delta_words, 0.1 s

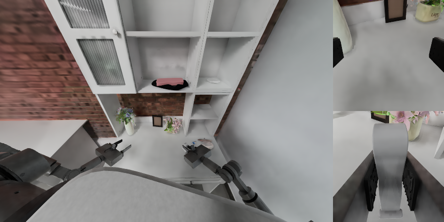R 149 666 421, -46 42 78, 86 0 51, 20. L -331 661 439, 46 35 82, 87 0 -49, 94. Base. Head 14 37. Camera 803, 0 60 80, 100 0 0

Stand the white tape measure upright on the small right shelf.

R right 26 up 35 away 16 cw 2 close 20 L right 0 B500500500 E499500
